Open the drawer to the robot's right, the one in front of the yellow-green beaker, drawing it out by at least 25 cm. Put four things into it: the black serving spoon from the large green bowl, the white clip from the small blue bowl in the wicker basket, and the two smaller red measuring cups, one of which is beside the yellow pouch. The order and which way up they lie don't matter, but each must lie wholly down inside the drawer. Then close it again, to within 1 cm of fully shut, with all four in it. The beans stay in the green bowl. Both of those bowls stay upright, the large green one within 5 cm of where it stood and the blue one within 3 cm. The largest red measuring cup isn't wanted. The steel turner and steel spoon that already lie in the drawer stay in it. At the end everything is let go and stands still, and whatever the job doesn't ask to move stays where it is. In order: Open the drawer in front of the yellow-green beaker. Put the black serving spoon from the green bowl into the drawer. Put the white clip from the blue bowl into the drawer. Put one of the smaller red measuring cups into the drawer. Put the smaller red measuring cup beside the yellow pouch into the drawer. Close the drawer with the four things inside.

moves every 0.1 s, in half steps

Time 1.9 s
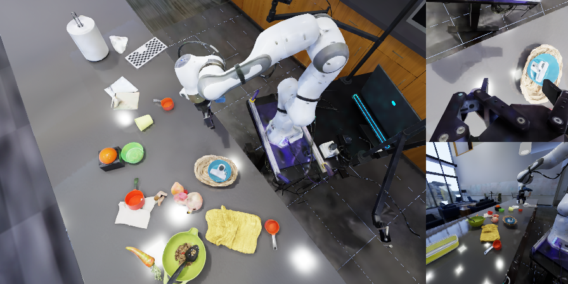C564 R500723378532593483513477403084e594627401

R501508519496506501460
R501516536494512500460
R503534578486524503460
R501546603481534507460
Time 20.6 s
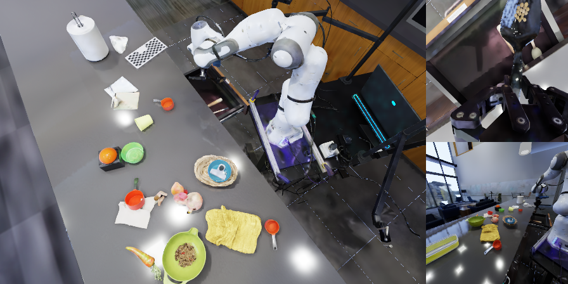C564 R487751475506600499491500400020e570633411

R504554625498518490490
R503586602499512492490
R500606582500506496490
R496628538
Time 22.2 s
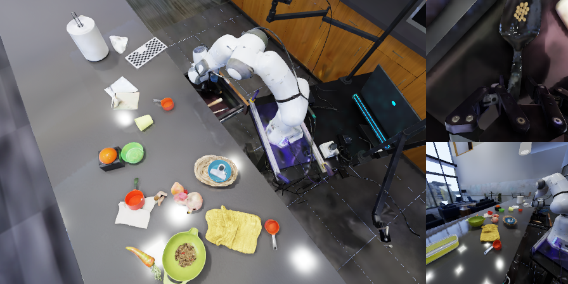C564 R488806494510599498484500401036e535662425

hold
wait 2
R501478502
R501456502
R504408500
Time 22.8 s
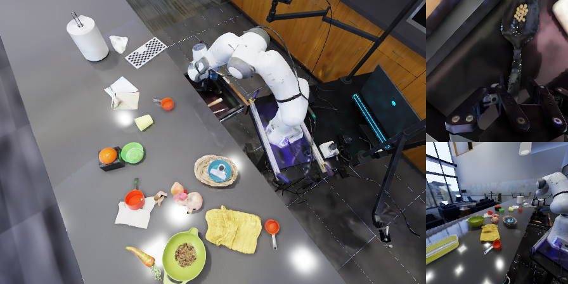C564 R487799495510600498484500401036e538659424

R508380499
R510366492502488499512
R509370486502478499512
R509382458504472500510
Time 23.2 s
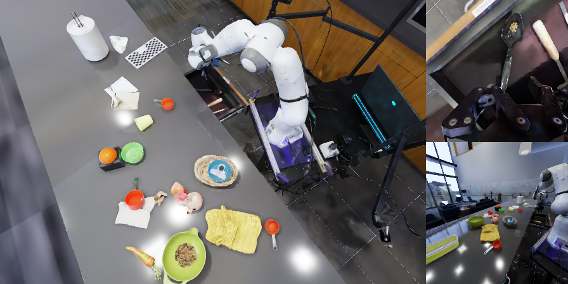C564 R488772493509600500495501400047e551644418

R512388437505468502500
R517410405505468502500
R522430391505470502500
R522456380505472502500
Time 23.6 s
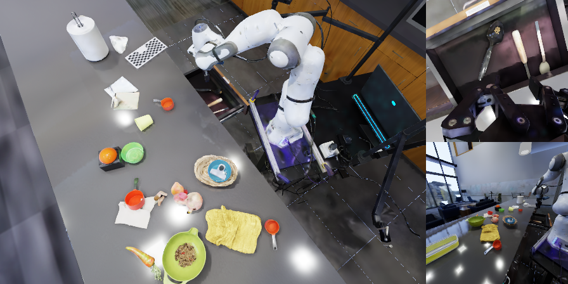C564 R490753473507600505519504402048e572632410

R520472374505474502500
R521484372503476503500
R518486371503476503500
R520486370504476505500
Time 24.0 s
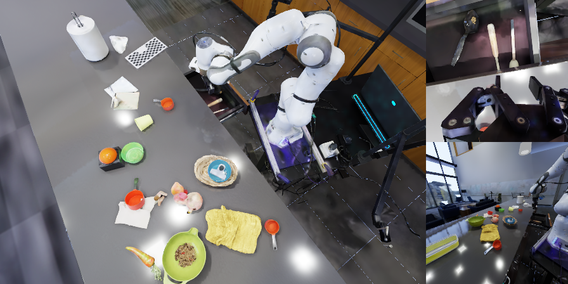C564 R494749445503600508538506408048e591627407

R521486372504476505500
R522490369504476505500
R523490371501476504500
R523492371501476504500
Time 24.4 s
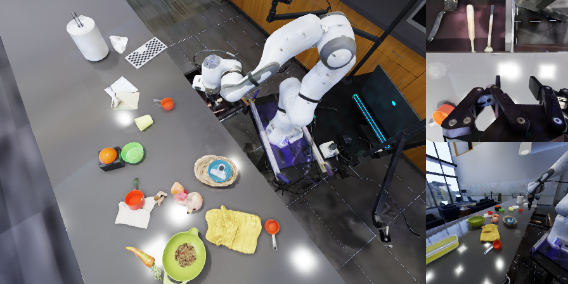C564 R498746417499599510554509417048e605627406

R523492373501476504500
R524494370501476504500
R524494368501478504500
R524496370501478504500
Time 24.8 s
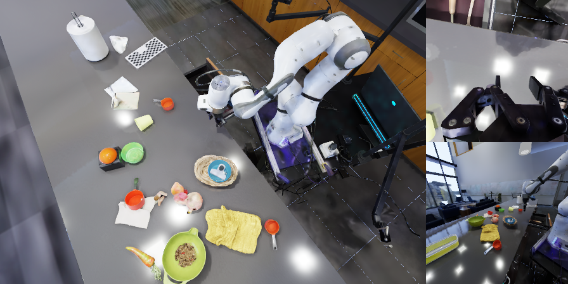C564 R502745389494599511569512428048e611628406

R526498369501476504500
R529500371500476504500
R527502371500476504500
R528504373500476504500
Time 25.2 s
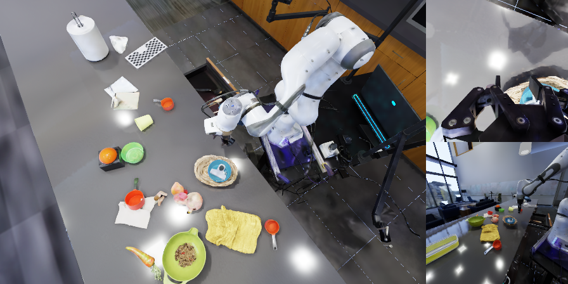C564 R508745361489599510581515443048e611628405

R527508371500476504500
R525508383500480504500
R523508399501482502500
R512506433501488502500
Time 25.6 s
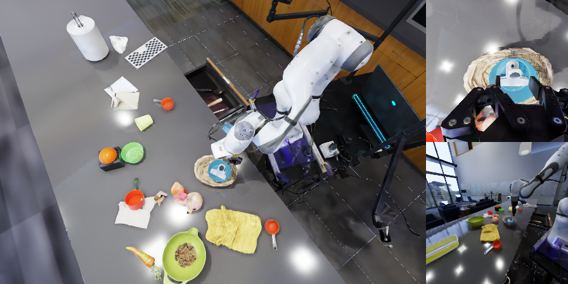C564 R513746338485599508588517456048e606627400

R507504458501494502500
R504502488
R503500497
hold
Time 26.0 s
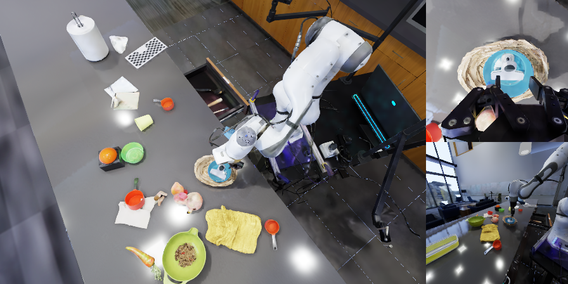C564 R514747334485598508589517457048e603627398

hold
R494520502
R490538502
R486566501
R484576502
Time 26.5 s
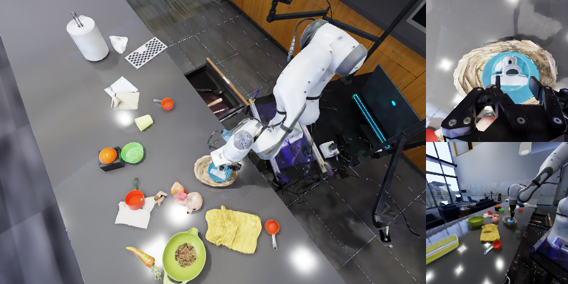C564 R512756335485598508589517457048e598627395

R486568503
R488554503
R494532500
R498522501
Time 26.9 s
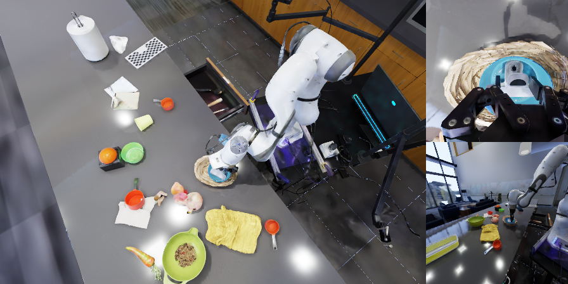C564 R510766336485598508589517457048e589628390

R500508500498498501460
R500500500498498501460
R500498500500500500460
R500500500500500500464
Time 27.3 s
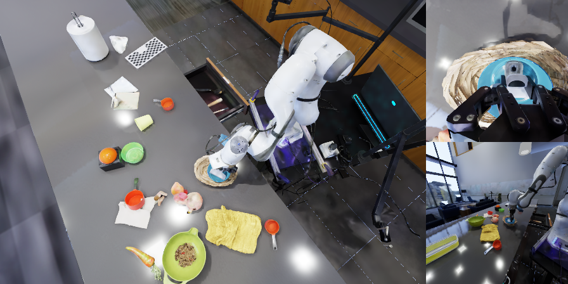C564 R510767336484598507589517458032e589628390

R500482500500500500468
R502464499500500500468
R502416506500500500468
R504384509
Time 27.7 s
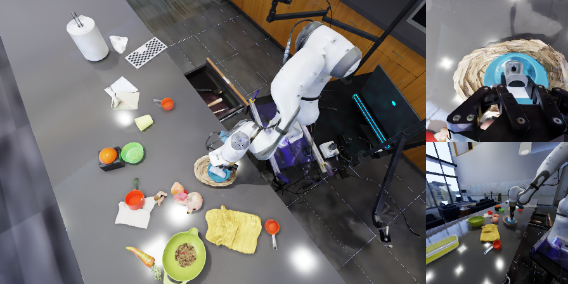C564 R510755336483598507589518458032e596627394

R502398521
R500434528
R498482518
R500496504
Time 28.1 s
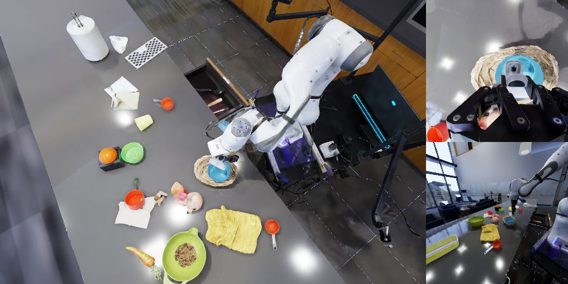C564 R509743341484598507589518458032e606627401

R503502497
hold
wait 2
R497500520501504497490
R493500542501508497490
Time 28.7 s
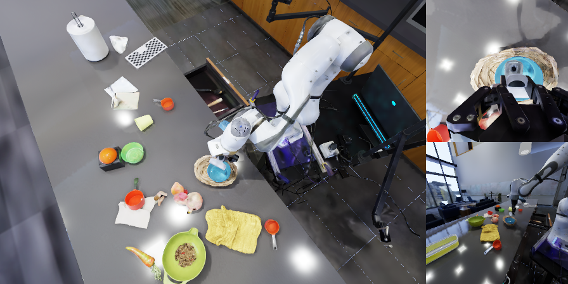C564 R509743343485599508588517456032e606627401

R484498590500516496490
R483498621500522496490
R480498637500524496490
R480502630500524496490
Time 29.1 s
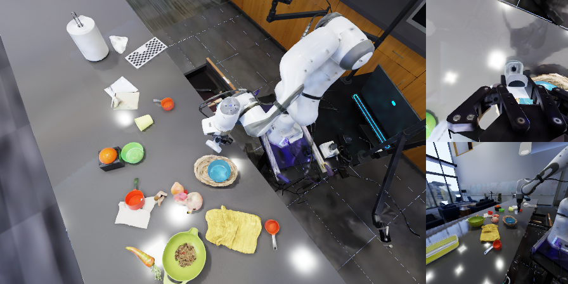C564 R505743368490599510579514441032e610628404

R482504629500524494490
R483506633500522494490
R485506632500522496490
R484508631500524496490
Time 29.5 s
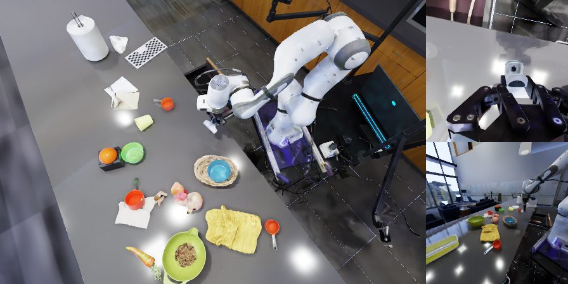C564 R501744396496599511567511427032e610628405

R484512631500524494490
R481512632498524494490
R483514631498524494490
R484514631498524494490
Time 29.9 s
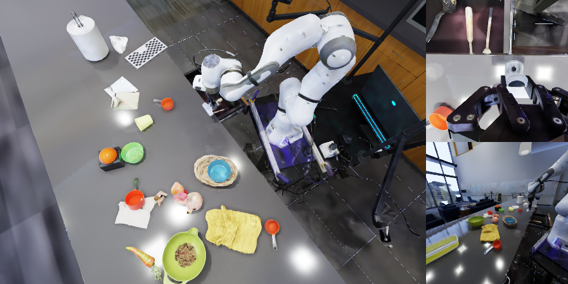C564 R498747424502600509552507415032e602627406

R484516629500524494490
R484516629498524494490
R486518628496524495490
R486520630496524495490
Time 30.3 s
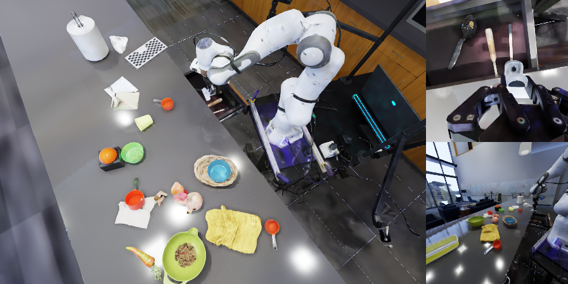C564 R496751453507599507534504406032e587628408

R485530626496526495490
R485540620495528493490
R484572601496520495490
R483594582497512497490
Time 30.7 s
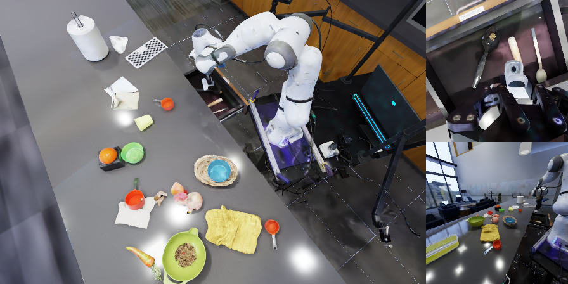C564 R493763476512599502517500401032e565635411

R485620538
R487624510
R489612494
R494598500
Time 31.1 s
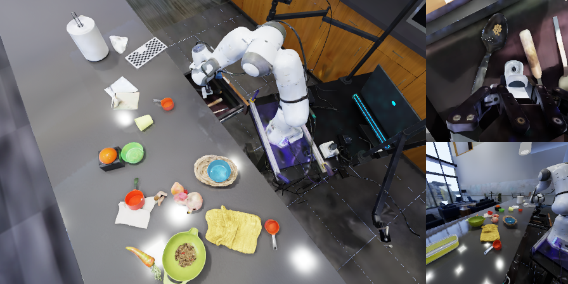C564 R492789479513599502516500401032e547646414

R497574503
R496560501
R496536500
R497522503
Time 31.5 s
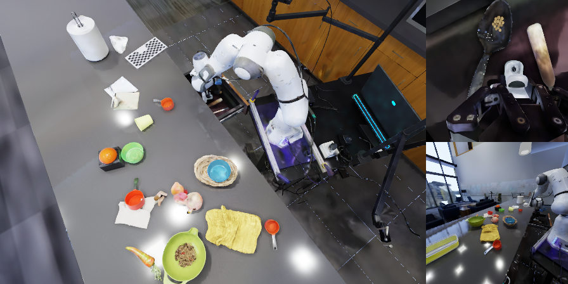C564 R491800479512599502516500401032e540653417

R499506503500500500514
R498500501500500500514
R500498500500500500514
R500498500500500500509
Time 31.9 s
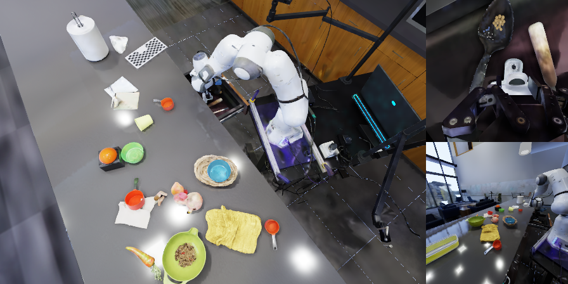C564 R491801479512599502516500401045e540653417

hold
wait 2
R503474501
R503450501
R504406500498502501500
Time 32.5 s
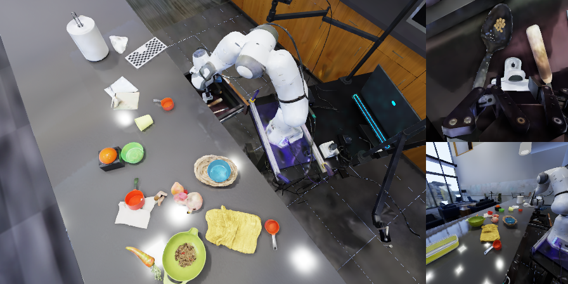C564 R491793480512599502515500401046e545649416

R506384500500504500500
R503364497501512502492
R496360491500518504492
R481372479500518504493
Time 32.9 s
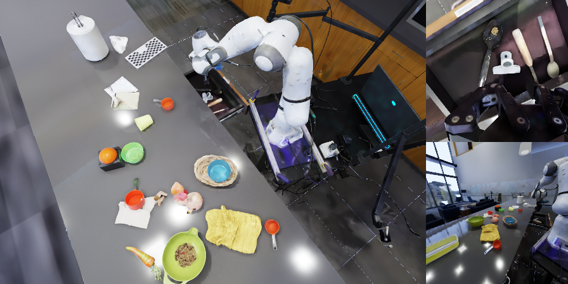C564 R490765479508600500505500400037e560637412

R469384476501518502500
R439428455500516500500
R419460441501514502500
R399490428501516502500
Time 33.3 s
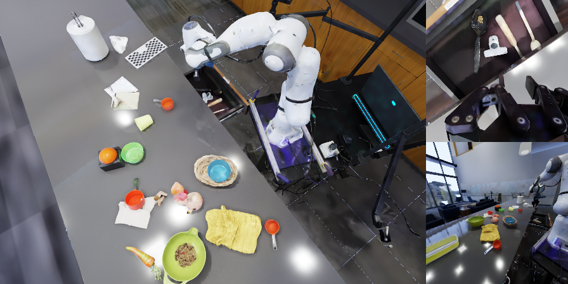C564 R476750468506600499493500400037e563635408

R388494421501518504500
R383498419500518504500
R384504418500518504500
R386510422501518502500
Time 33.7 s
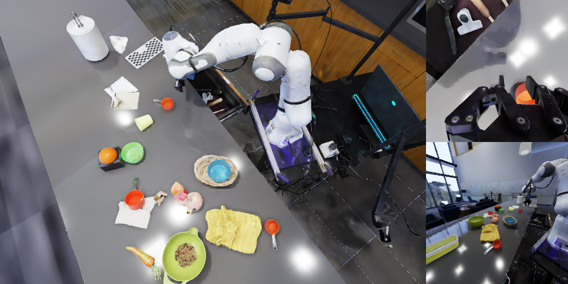C564 R452750450503600499479500402037e552641404

R383514421501518502500
R392514426501516504500
R403516433501514504500
R436510456501510502500
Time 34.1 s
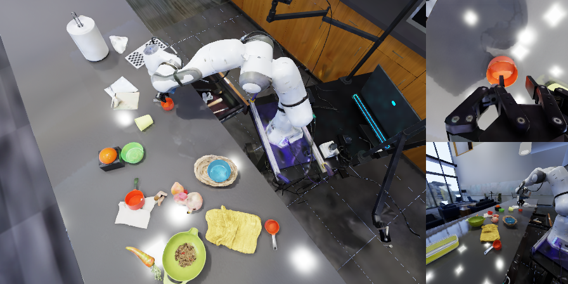C564 R430753434500600500468501405037e540650399

R457506474498506501500
R485502495
R496500500
hold
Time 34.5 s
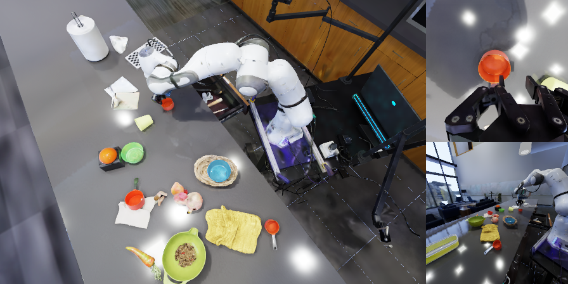C564 R427754433500600500466500406037e537653399

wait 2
R497520499
R498540501
R497566503
R497576503
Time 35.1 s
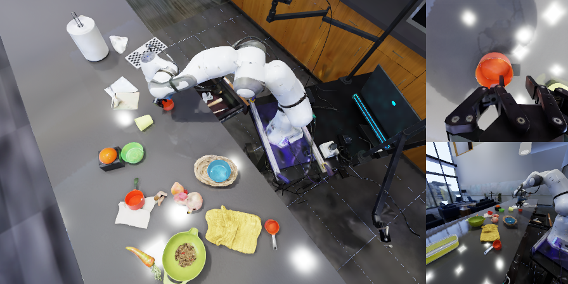C564 R427763433500600500466500406037e535656399

R496568501
R496554500
R497532499
R497520499
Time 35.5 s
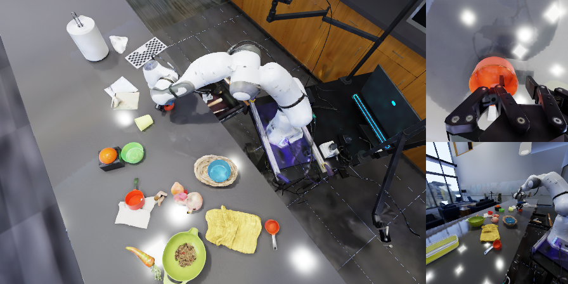C564 R427774433500600500466500406037e532660399

R498506501500500500462
R498500501500500500462
R498500501500500500464
R500502500500500500474
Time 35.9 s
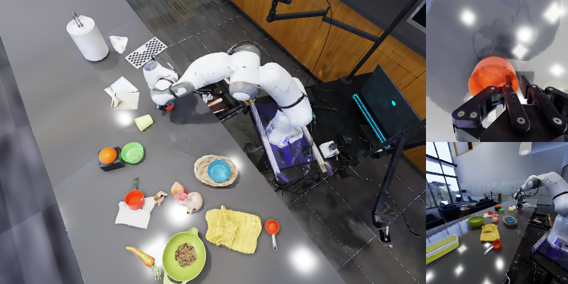C564 R427774433500600500466500406012e532660399

R500490500500500500483
R500478500500500500493
R500448500500500500495
R501424502
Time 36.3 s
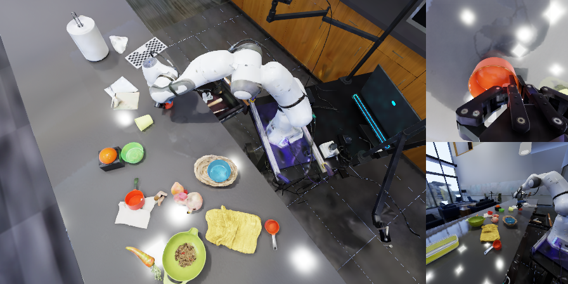C564 R426767433500600499467499406005e534658399

R509402507
R517396515
R518426519
R515456516
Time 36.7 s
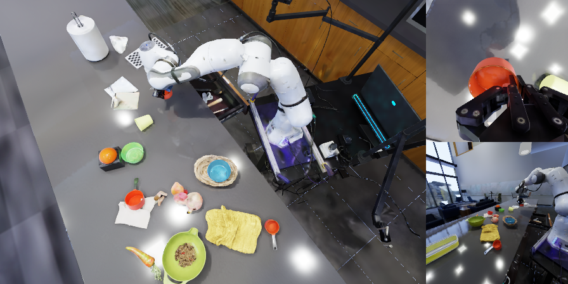C564 R429748436500600499466499406005e540651400

R507492508
R503500503
hold
hold
R515498518502506499496
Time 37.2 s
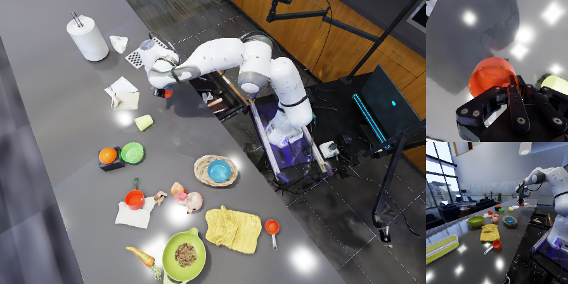C564 R430748437500600500466500406005e541650401

R531498535502512499496
R558496572500522500496
R578496594498530501496
R589498607501534502496
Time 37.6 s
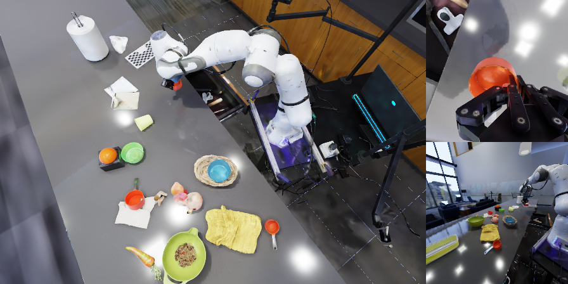C564 R443747454501600500449500414005e546645404

R587500601501534502496
R583506596500534500496
R583506603500534500496
R582508605500534500496
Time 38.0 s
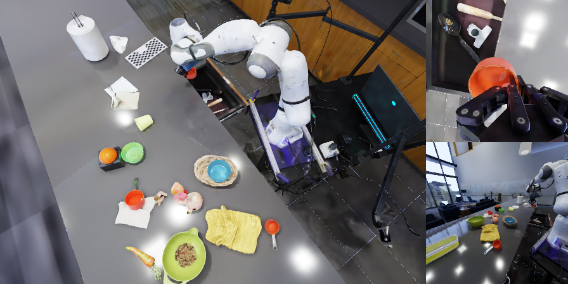C564 R462748476501600500428500431005e552641409

R582510599501534502496
R579516598501534502496
R581520597500534500496
R567532583500530500496
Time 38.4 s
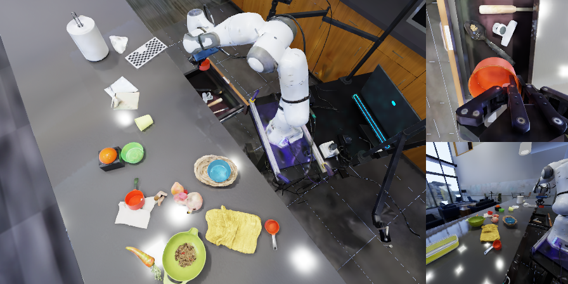C564 R480752498500600500412500452005e554641415

R554542573500528500496
R533584547500518500496
R522614534500508500496
R504638516
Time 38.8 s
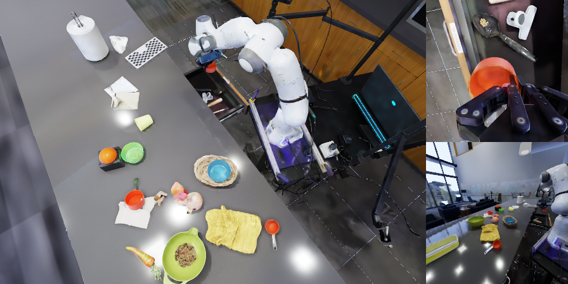C564 R488771507501600500407501462005e547648420

R497636508
R494616500
R495602504
R495578504
